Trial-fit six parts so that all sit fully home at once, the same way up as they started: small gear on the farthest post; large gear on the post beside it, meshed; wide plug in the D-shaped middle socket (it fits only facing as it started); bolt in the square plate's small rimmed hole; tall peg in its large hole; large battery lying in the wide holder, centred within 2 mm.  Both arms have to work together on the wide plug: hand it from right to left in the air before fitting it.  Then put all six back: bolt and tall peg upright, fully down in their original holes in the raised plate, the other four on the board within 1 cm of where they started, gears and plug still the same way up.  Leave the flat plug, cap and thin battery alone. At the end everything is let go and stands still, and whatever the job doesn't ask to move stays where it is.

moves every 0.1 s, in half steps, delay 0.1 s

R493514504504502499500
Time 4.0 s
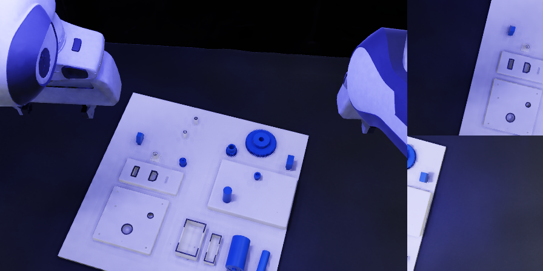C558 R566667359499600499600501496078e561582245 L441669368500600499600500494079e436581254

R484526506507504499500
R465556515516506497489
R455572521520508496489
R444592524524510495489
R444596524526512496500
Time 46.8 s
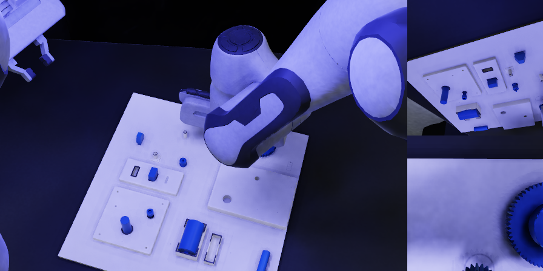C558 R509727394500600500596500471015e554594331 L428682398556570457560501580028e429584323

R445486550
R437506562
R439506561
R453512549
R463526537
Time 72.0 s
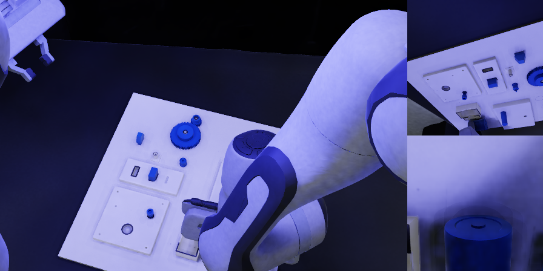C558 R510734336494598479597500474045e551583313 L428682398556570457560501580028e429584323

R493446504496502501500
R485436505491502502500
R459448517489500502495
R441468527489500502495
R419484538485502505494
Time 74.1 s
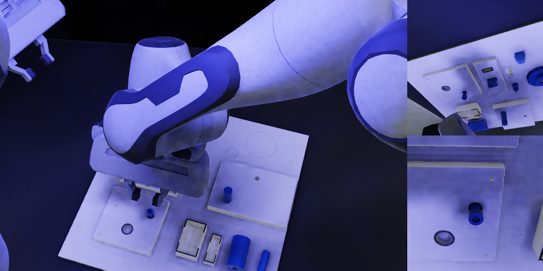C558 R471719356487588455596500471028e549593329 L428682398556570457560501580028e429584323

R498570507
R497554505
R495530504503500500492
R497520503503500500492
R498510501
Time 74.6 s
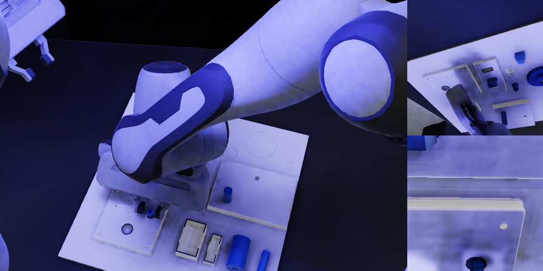C558 R471732356486588455596500471019e547601337 L428682398556570457560501580028e429584323

R500504500500500500506
hold
hold
hold
R497500500500500500490
R497500500500500500490
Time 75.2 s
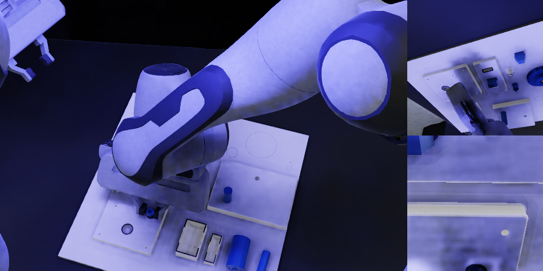C558 R471733357486588455596500471016e547602338 L428682398556570457560501580028e429584323

hold
hold
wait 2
R502486499500500500488
R502472499500500500488
R503444497499500498488
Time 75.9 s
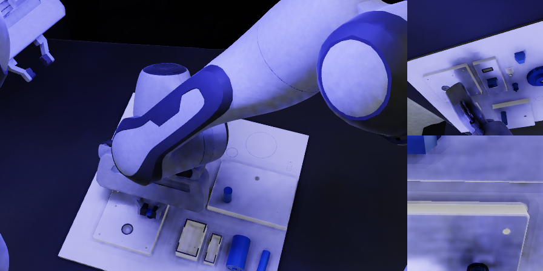C558 R471732357487589455596500471012e547601337 L428682398556570457560501580028e429584323

R504426499498502494490
R526430506496502493490
R546444513496500490490
R579476527495500491490
R595494534495500491490
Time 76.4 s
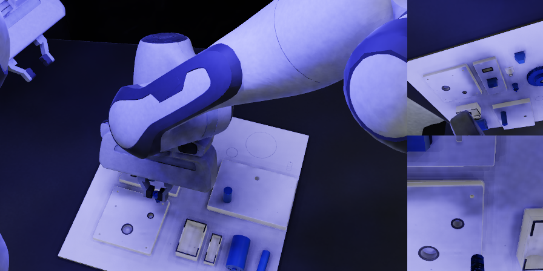C558 R477717359492588454595493471011e550592328 L428682398556570457560501580028e429584323

R612504541496500490490
R616500539498498489490
R615494541498498489490
R616496539497500487490
R602502536496500490490
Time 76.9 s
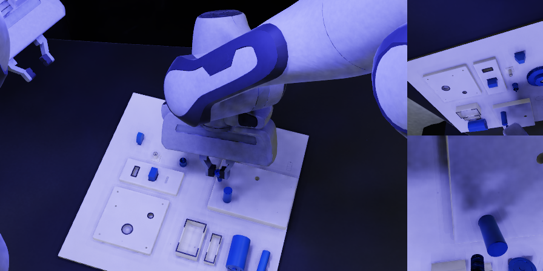C558 R505717369501587451594483471012e557590326 L428682398556570457560501580028e429584323

R584504530495498491490
R547528520498498491490
R523550517498500491490
R504556507
R501540504
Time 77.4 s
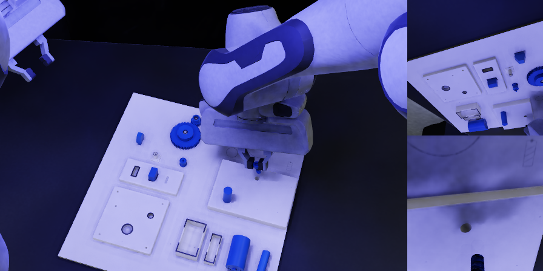C558 R520724375507585449593475472012e560593330 L428682398556570457560501580028e429584323

R503510503
hold
hold
hold
hold
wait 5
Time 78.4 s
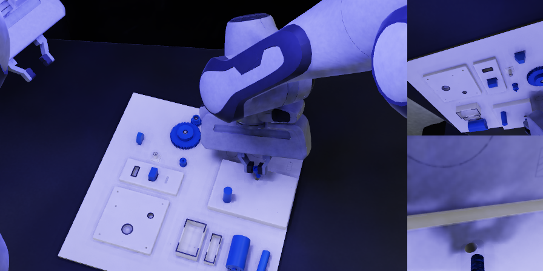C558 R520727375508585449592475472012e560595333 L428682398556570457560501580028e429584323

R499506498
R497512500
R498516501
R500514503
R500510503
R497506503
R495506504
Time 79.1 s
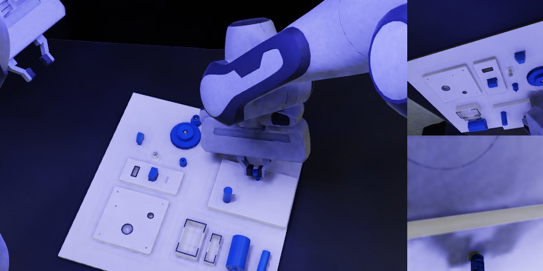C558 R520730375508585448593475472012e560596334 L428682398556570457560501580028e429584323

R494506502
R494506502
R498506501503500513490
R502506499507500526490
R503510497512502532490
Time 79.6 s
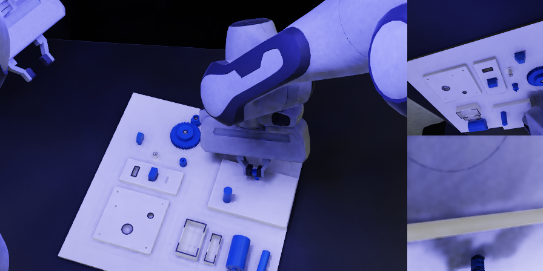C558 R520730376504586449594480472012e561597335 L428682398556570457560501580028e429584323

R503510497511500528490
R502510499506500519490
R502512499503502513490
R500510500501500507490
R499506498
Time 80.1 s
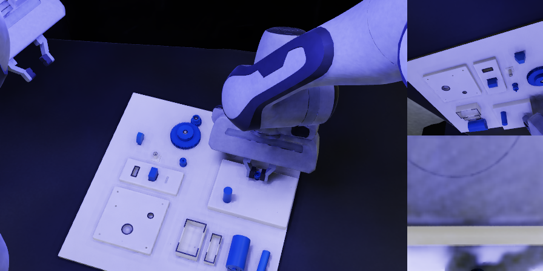C558 R521733375487588455596499471012e566596334 L428682398556570457560501580028e429584323

hold
hold
hold
R500502500500500500509
R500500500
R500500500500500500516
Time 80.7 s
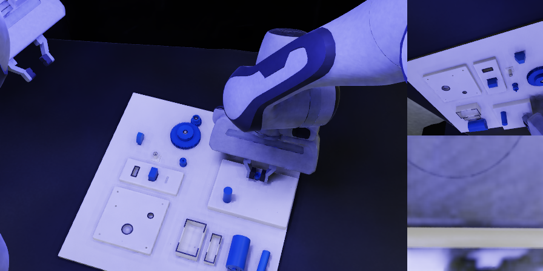C558 R521733375487588455596500471012e567596334 L428682398556570457560501580028e429584323

R500500500500500500516
R500482500500500500511
R501462502
R484444509512500495500
R466442519523500493500
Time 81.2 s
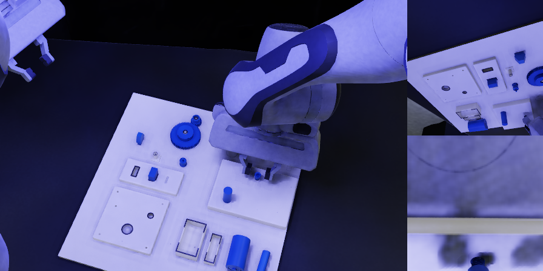C558 R521729376487589456596500471028e566594332 L428682398556570457560501580028e429584323

R434460528528500492508
R419478535526500491508
R407486551529500491512
R401484557533500490507
R404480554533502490510
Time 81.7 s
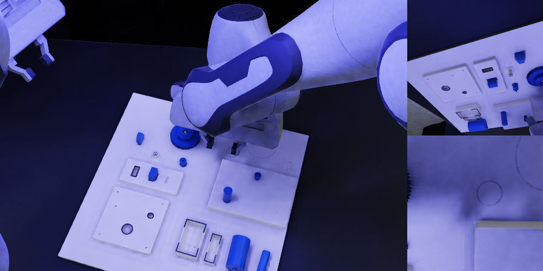C558 R502720386494598480596500472039e557590327 L428682398556570457560501580028e429584323

R412484548531502489506
R442490537520500493506
R463494527513500494500
R489496515506500498500
R495496507
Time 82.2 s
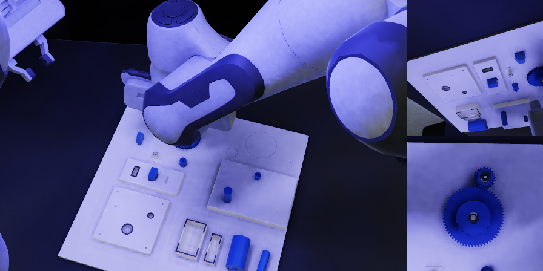C558 R485717395500600499596500471047e547593328 L428682398556570457560501580028e429584323

hold
hold
R505512509
R507524518
R508554533
R507570542
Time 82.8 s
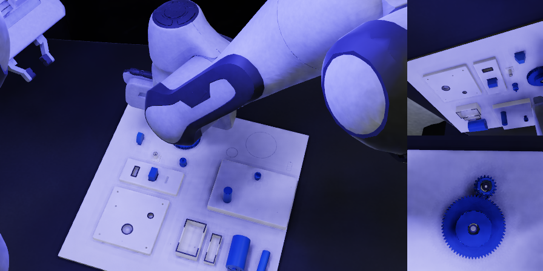C558 R486720397500600499596500471047e547595330 L428682398556570457560501580028e429584323

R505570530
R502556514
R497532503502502499493
R496520501502502499493
R498510504502500499495
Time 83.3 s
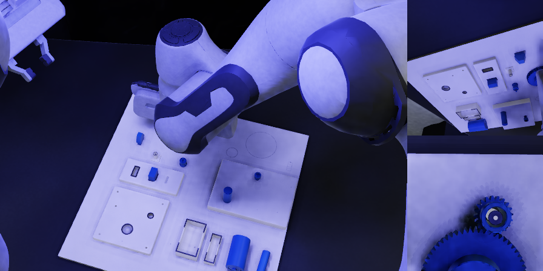C558 R487734401500600499596500471045e544604339 L428682398556570457560501580028e429584323

R501504502502500499505
hold
hold
hold
hold
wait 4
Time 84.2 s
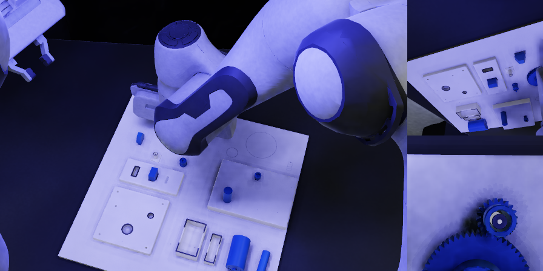C558 R487735402500600500596500470039e544605339 L428682398556570457560501580028e429584323

R500500500500500500490
R500500500500500500490
hold
hold
hold
R500488500500500500467
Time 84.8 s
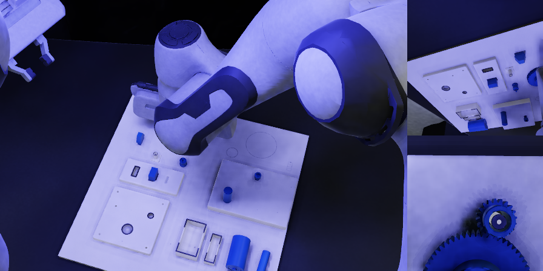C558 R487735402501600500596499470033e544604339 L428682398556570457560501580028e429584323

R499474498
R500456497
R502448496
R526454496
R547460493
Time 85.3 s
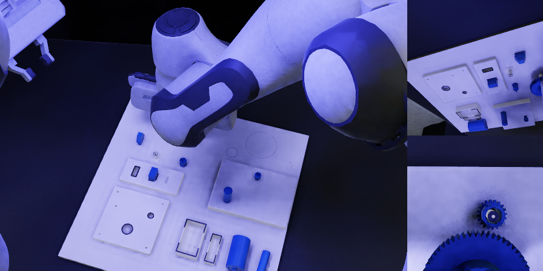C558 R487727402501600501596499470033e545600335 L428682398556570457560501580028e429584323

R577480489
R590492485
R603502482
R613500484
R602500486
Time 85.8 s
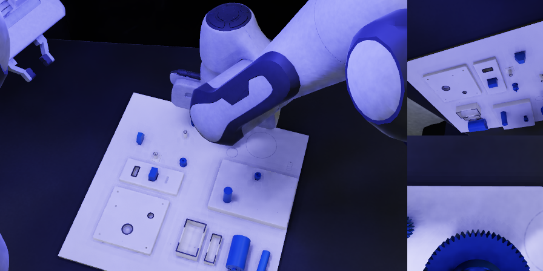C558 R509723399501600500595499470033e554593330 L428682398556570457560501580028e429584323

R585506488
R546534492
R526556496
R504556499
R500540503
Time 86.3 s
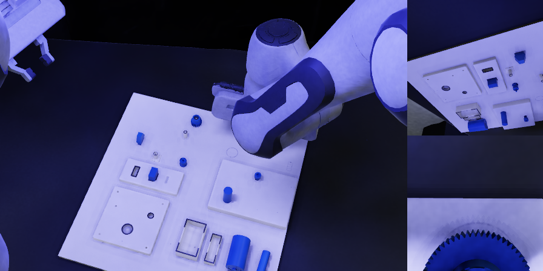C558 R525731397500600499596500470033e559593330 L428682398556570457560501580028e429584323

R498514504
R498510501
R500508500
R501504502
hold
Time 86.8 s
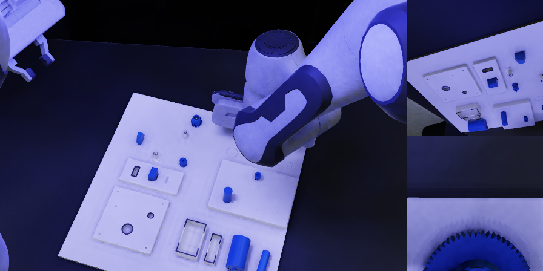C558 R525735397500600500596499470033e558596334 L428682398556570457560501580028e429584323

hold
R500500503500498500509
hold
R500500500500500500517
R502500499500500500517
R500484497500500500511
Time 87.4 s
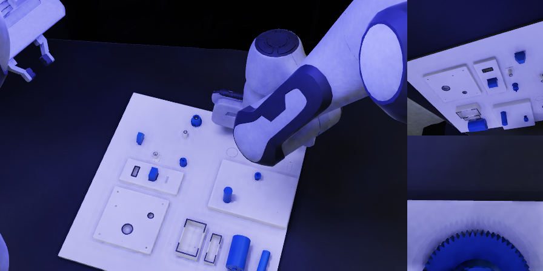C558 R525735397501600500596500471044e558595333 L428682398556570457560501580028e429584323

R500468497
R484448500500502500495
R471440504
R441454511498500501494
R427468516
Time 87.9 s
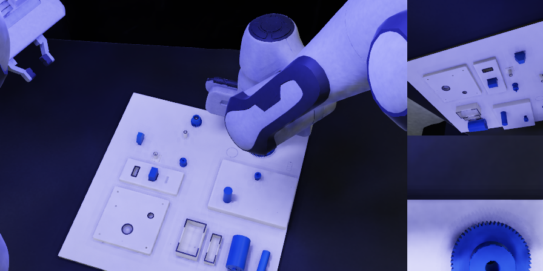C558 R520725398501600501595500470044e557592329 L428682398556570457560501580028e429584323

R408478522498500501493
R400474525
R408472525497500500493
R417474524
R445484516
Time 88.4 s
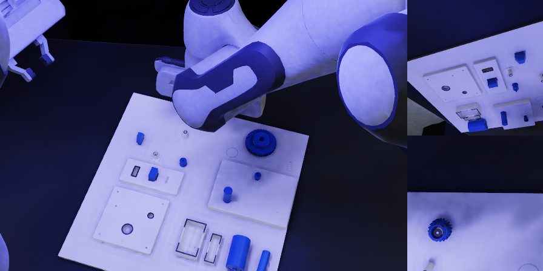C558 R497718404500600500596500471033e551593330 L428682398556570457560501580028e429584323

R462490511
R486498502
R496498501
hold
hold
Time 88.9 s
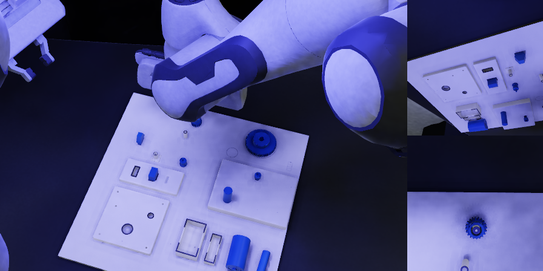C558 R491717406500600500596500471030e548596332 L428682398556570457560501580028e429584323

hold
R502512506
R503526513
R505556524
R506574532
R503570521
R499554511
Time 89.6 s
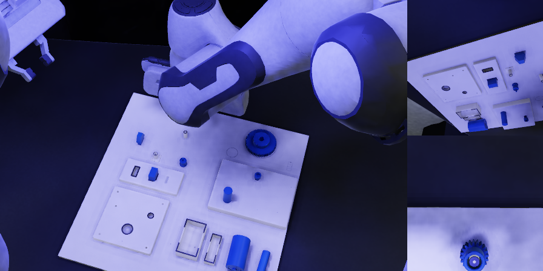C558 R492728410500600499596500471030e547602338 L428682398556570457560501580028e429584323

R498530501503500500492
R498522501503500500492
R500512503502500499495
R498504501502500499506
hold
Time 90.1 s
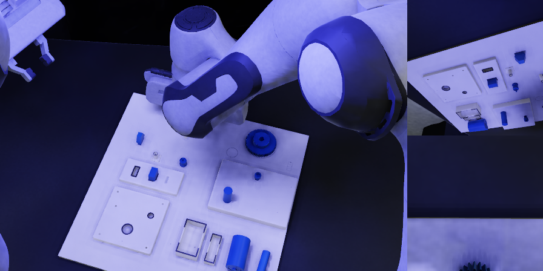C558 R492735410500600500596500471022e545607342 L428682398556570457560501580028e429584323

hold
hold
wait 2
R500500500500500500490
R502500499500500500490
hold
